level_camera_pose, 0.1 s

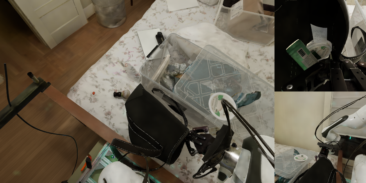R 195 654 116, -63 56 55, 62 -6 78, 5. Camera 965, 0 91 42, 100 0 0
R549663279437556555562494578005

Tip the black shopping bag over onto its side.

R556668277432549554561496579000
